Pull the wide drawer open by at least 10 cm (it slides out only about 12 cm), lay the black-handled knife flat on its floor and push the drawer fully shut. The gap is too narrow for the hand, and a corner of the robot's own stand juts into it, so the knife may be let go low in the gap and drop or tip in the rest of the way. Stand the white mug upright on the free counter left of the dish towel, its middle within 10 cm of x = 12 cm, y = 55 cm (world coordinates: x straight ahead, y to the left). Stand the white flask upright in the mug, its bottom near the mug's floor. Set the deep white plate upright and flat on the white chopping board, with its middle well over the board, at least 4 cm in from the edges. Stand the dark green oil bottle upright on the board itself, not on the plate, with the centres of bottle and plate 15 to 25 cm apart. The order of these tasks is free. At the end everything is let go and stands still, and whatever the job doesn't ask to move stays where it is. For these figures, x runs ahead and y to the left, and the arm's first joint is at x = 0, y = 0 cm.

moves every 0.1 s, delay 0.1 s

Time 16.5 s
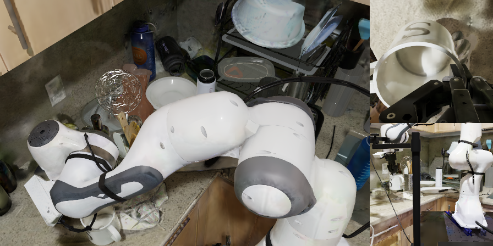C547 R436721372507599507438499578006e538610337

R466542494498504500494
R472544497499503500494
R478537499500503501494
R480533500500503501494
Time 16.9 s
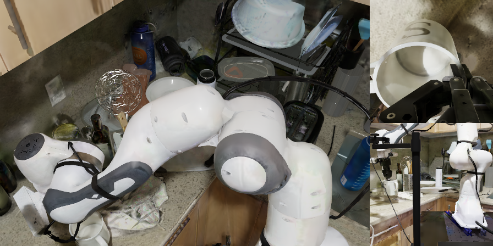C547 R428731369509599505439502579006e531616349

R482528500501503502494
R483524500502503503494
R484521500502502503494
R487519500502502503494
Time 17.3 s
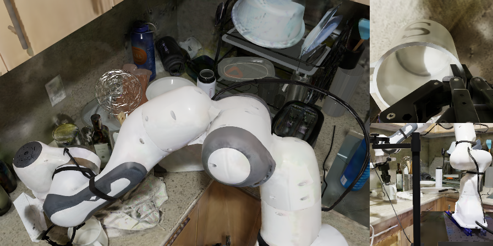C547 R426738368510599503439503579006e527620354

R488517500502502503494
R490516501502502503494
R490516501502502503494
R491516501502502503494
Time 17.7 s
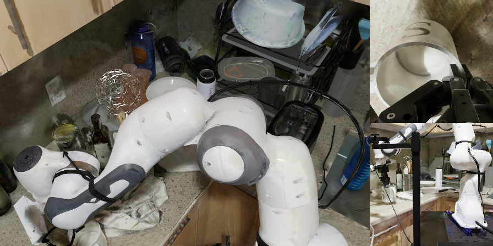C547 R425742368510599503439504579006e525622355

R491515500502502503494
R491512500502502503494
R491509500503502503494
R491507500503502503494
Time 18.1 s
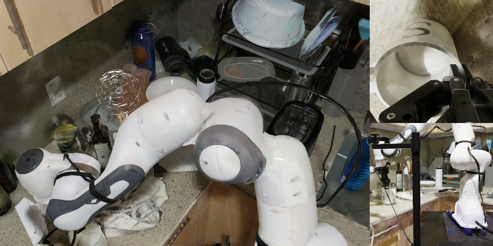C547 R425744368510599503439504579006e524623356

R492506500503502503494
R492505500502502503494
R492505500502502503494
R494505500502501502538
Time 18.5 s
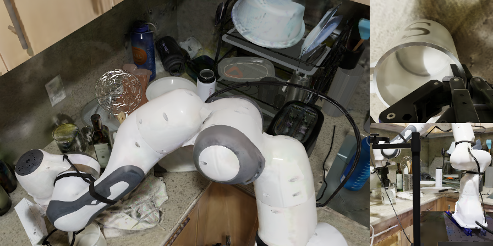C547 R424745369509600504440502580006e524623356

R496504499501501501538
R499503499501500501537
R500503500500500500527
R502503500500500500517
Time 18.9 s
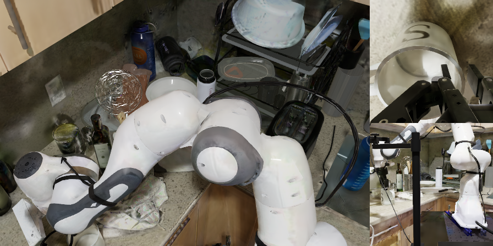C547 R422745368507600505441500580032e523624356

R503503500500500500507
R502502499
R502502499
R502502499
R502501499
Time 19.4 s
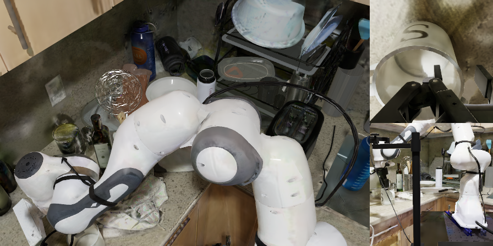C547 R422746369507600505441500580044e523624356

hold
hold
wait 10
R501481500
R501463500
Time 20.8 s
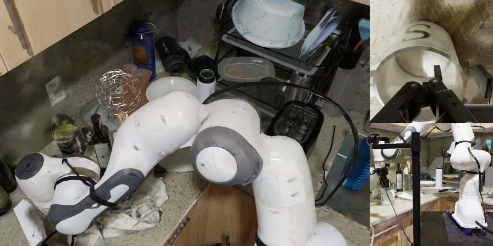C547 R423746368507600505441500580044e523623356

R512458502500500502460
R525458502499500503460
R542471504499500504460
R551484506499500506469
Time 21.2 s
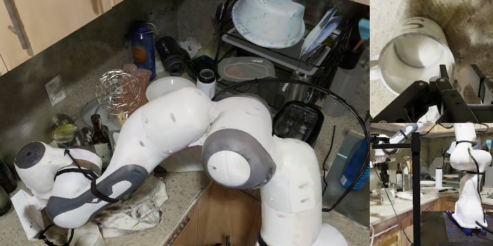C547 R424736370503600506442497582026e528618351

R556494507500500508479
R558498507501500509490
R557497507502500509500
R557496508503501509500
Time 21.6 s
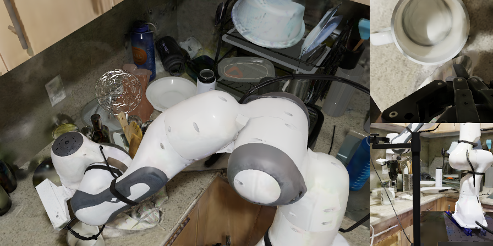C547 R437734373494600503445494583000e539610339

R555495509503501509500
R554495509504501509500
R553496510503503509500
R551497509502504510500
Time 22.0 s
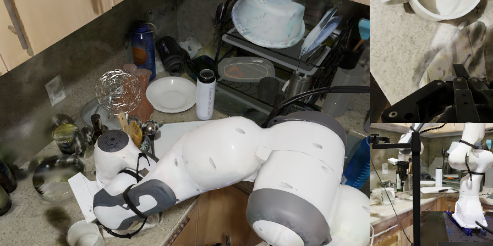C547 R453735377485599504449489586001e545606321

R547499506500506510500
R544502504498508511500
R542505502496510511500
R540508501494512511500
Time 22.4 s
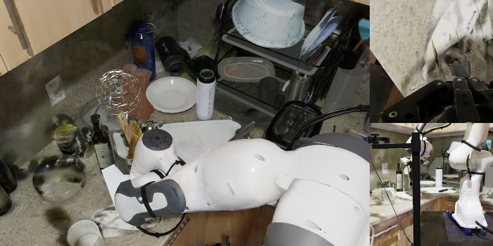C547 R468736382476597506460484590001e551606310

R538510501493514511500
R536512500491515512500
R534514500490517512500
R532515500489518512500
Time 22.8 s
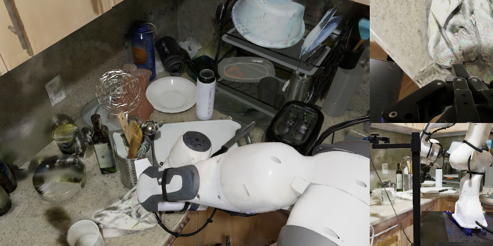C547 R483739385467594505479488597001e555606308

R530516501489518512500
R528517501489518513500
R526520502489517514500
R525523502489516515500
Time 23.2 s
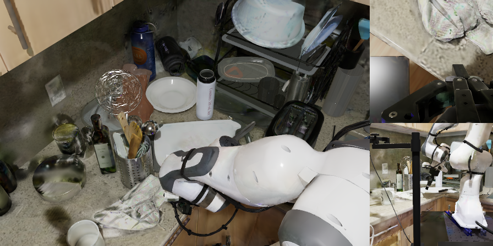C547 R496745387458591505503496600001e558605311

R522527503489513517500
R519530505489511519500
R517532509491509521500
R516534513493508522500
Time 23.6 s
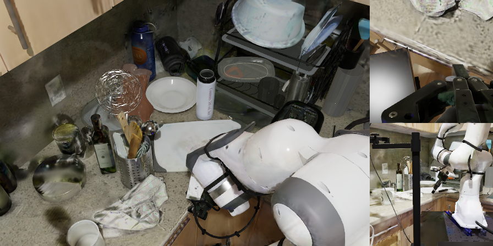C547 R508752387447585505520507598001e558605319

R515536516495507523500
R513538521496506523500
R506529521498503517500
R502531523499503517500
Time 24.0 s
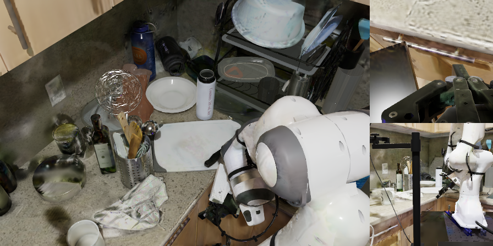C547 R516762387433574504526518595001e557607336

R497529522501502516500
R496528521501502517500
R496522519502501513500
R492520519503501512500
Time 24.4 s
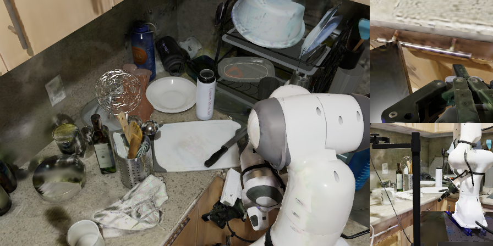C547 R518769389425566505527524593001e557612353

R487517518504501511500
R484514518504500510500
R485513517504500509500
R486511517504500509500
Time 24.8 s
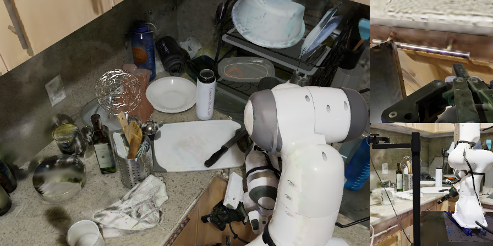C547 R517773390421561505526525593001e558617364

R486510517504501509500
R487509516505501509500
R487509516505501508500
R488507514504501507500
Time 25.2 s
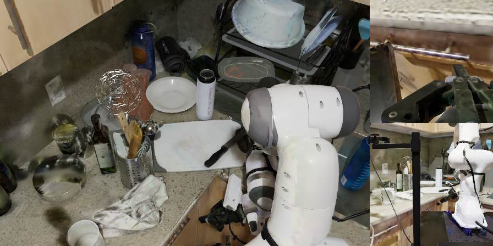C547 R516776391418558506525526593001e558621369

R489505514504501506500
R490502513504501505500
R491500513504501505500
R491499513504501505500
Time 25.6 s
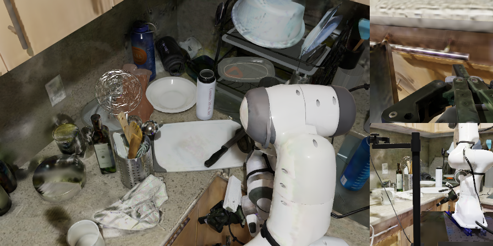C547 R515778391418557506525526593001e558623372

R491499513504501505500
R493500511503500504500
R495502507502500503500
R497502503
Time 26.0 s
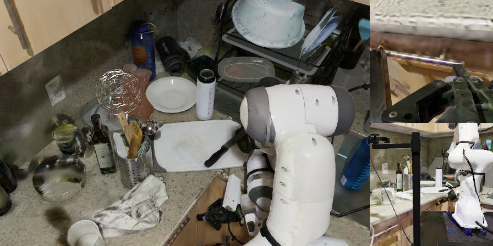C547 R513777394416553508524524594001e558624373

R498501500
hold
hold
R500498500
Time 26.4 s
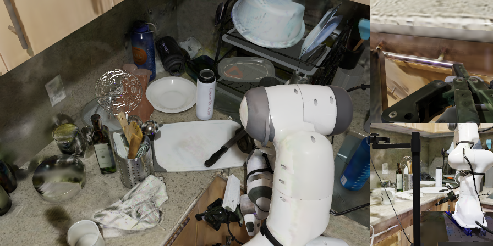C547 R513778395415552509524524594001e558626375

R500498500
R500498500
R500498500
R500498500
R500498500
R500498500
R494500503
R487502506
R481505507
R478508508
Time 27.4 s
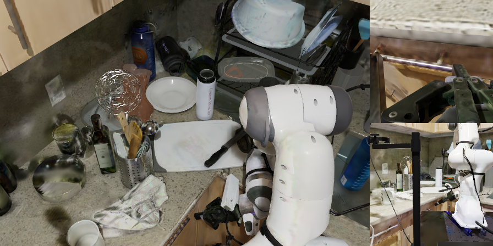C547 R511778396415551510525523594001e558626375

R480512505
R482515503498499498500
R485518501497499496500
R488520500496499494500
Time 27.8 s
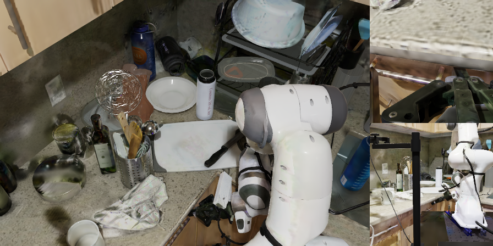C547 R505777398414550511525523594001e555626375

R489521499496499492500
R490521499495500491500
R490521499495501491500
R490522498494501491500
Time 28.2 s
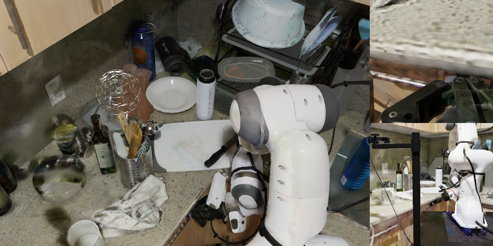C547 R501780399416554511526522594001e553627376

R493519498495501493500
R496515498496500495500
R502513497495500495500
R506512495494499495500
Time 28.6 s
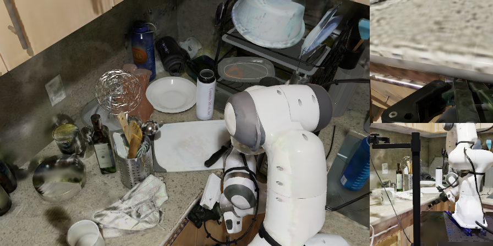C547 R499783398419558510528523593001e550628376

R509512493492499493500
R510511491491498492500
R513509487488496489500
R516507485487496486500
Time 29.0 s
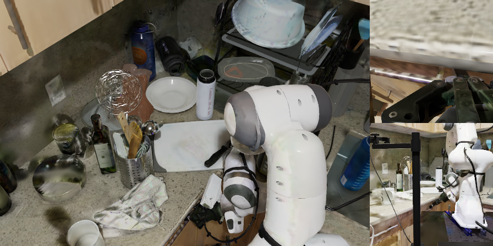C547 R501784397421561508530526592001e550627375

R524508479483494483500
R532509473481493482500
R538511468479493482500
R542512466479494482500
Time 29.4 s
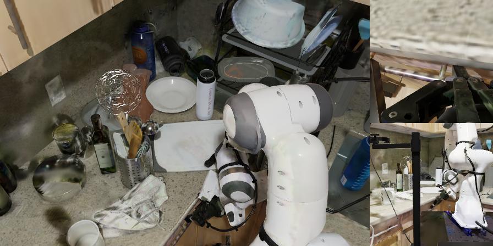C547 R504784395427569496528535589001e549625372

R537513470484495485500
R536513471487496486500
R534513472489497486500
R533514473489497486500
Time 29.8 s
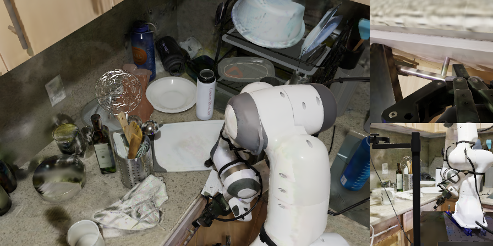C547 R511784390434573483528545585001e549623370

R528514476491497488500
R527514477493497489500
R525513478494497489500
R525512479494497490500
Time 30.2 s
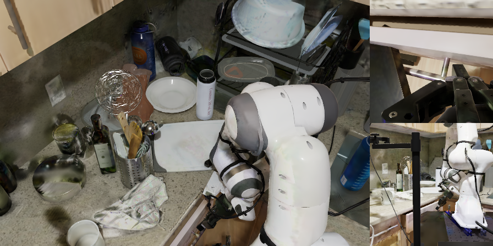C547 R515785387438576478530548582001e549622369

R524511480494497490500
R524510481494498491500
R523509482494498491500
R521509484495498492500
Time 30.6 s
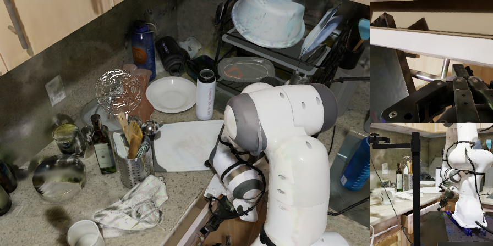C547 R518786385442577475532550581001e549622369

R519508486496498492500
R516508488497498493500
R515507489498498494500
R514507490498498494500
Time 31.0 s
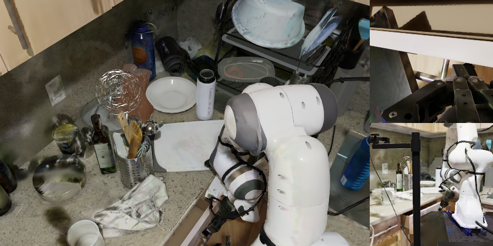C547 R519786383443578474533551580001e549622369

R514507490498498494500
R513506490498498495500
R510505492498499496500
R507503495
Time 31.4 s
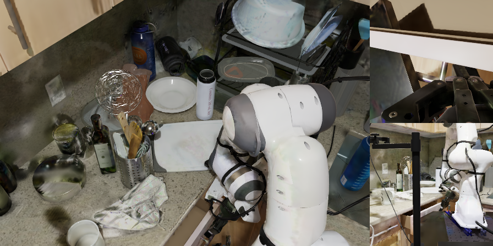C547 R521787382446579472533550580001e548622369

R504503497
R501502499
hold
hold
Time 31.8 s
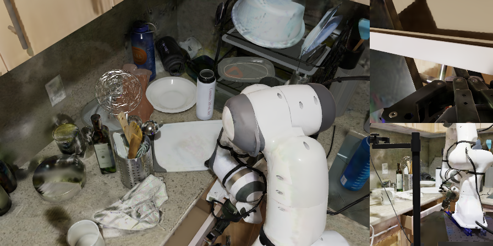C547 R523788381448580471534551579001e548622369

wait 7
R499492501
R499484502
R500472501
R500461501
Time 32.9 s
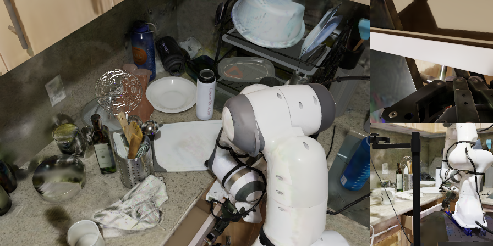C547 R523787381449580470534551579001e548622368

R501441500502499501500
R500423499503499502500
R495421507506494500500
R490424514510489497500
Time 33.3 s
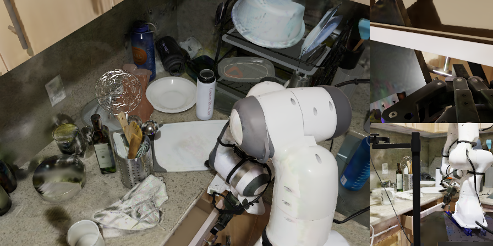C547 R526777382453582468533550580001e551615359

R487433519512485495500
R485442521512483493500
R486450522511482492500
R487455524510481492500
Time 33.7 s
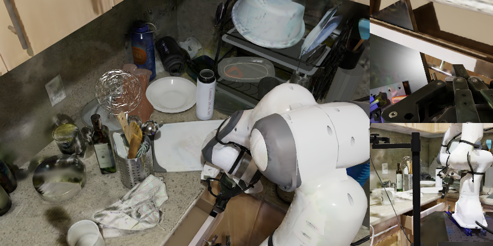C547 R525761390464589471523539589001e556607340

R488459528510480492540
R489462531510480491540
R490467532510480491540
R490470532510480490540
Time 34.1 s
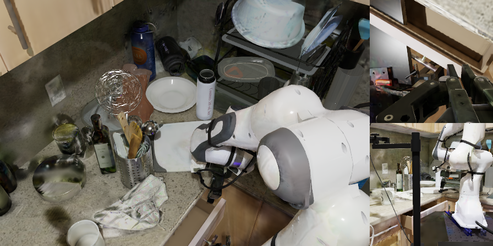C547 R523752399480595476507526596018e557606333

R491474532509480490540
R491477533509479489534
R492479533509479489524
R492482534508479489514
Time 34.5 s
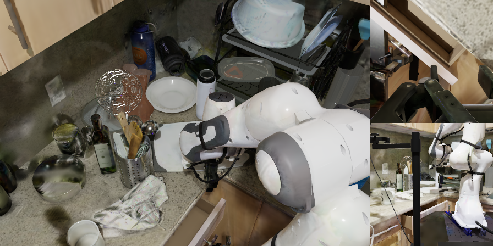C547 R521746409496599485488514598056e556606333

R492484535508480489505
R493485537508480488500
R493485537509480488500
R493485538509480488500
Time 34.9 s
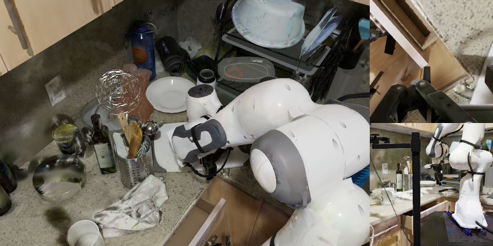C547 R520743420510599496469507595066e554606335

R495487536509480488500
R498490536510480488500
R504496532510480489500
R508500529509482491500
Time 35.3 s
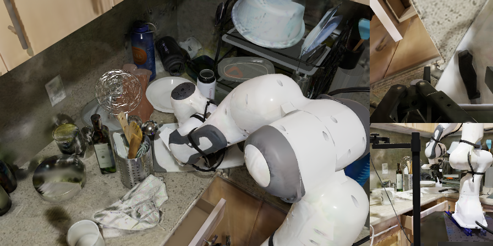C547 R520740430523597510450503586066e552607339

R508501522507486493500
R510502517506489495500
R511501514505491496500
R511501512504493497500
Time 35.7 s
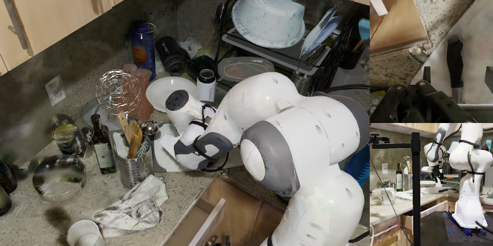C547 R522742436529594521437502578066e551608342

R511501509504494498500
R510500507504495499500
R510500506503495499500
R510500505503495499500
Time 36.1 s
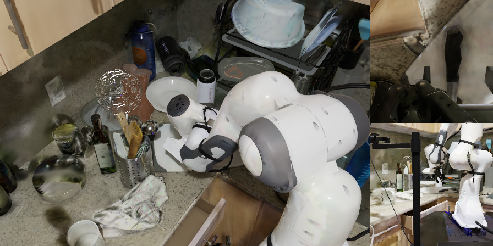C547 R525743439531592526432502573066e551609344

R509499504503496499500
R506498502502498500500
R504497501
R503496501
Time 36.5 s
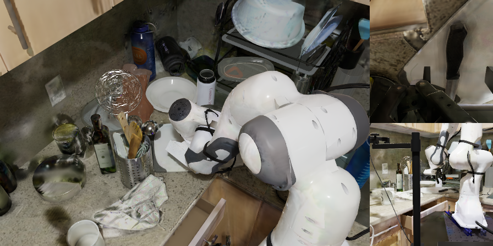C547 R527745440532590528430502571066e551609344

R502495501
R502495501
R503495500
R502496499
R502496498
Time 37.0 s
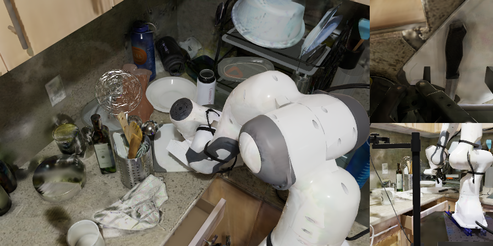C547 R527744440531591529430501571066e551609344

R501496498
R500497498
R499498498
hold
